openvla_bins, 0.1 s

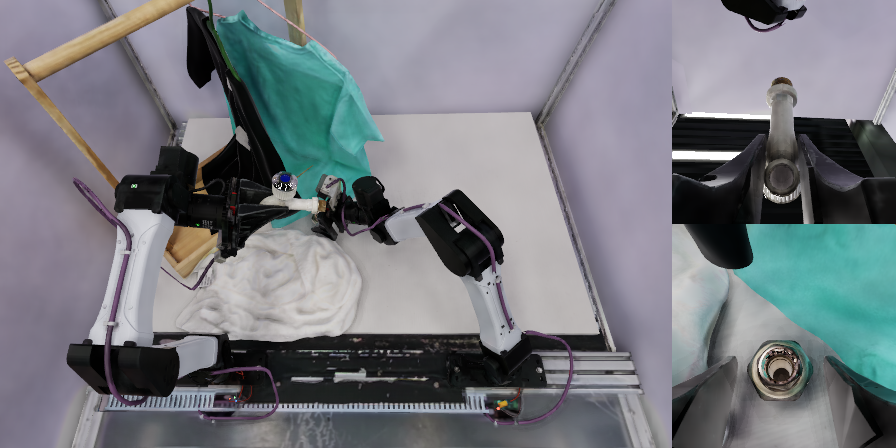R -44 -17 1086, -86 -8 50, 34 -82 46, 65. L -92 -30 670, 98 9 19, -4 -81 58, 23. Camera 970, -4 -49 -87

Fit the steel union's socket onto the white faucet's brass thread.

128 128 128 127 128 128 92 128 128 128 128 128 128 31
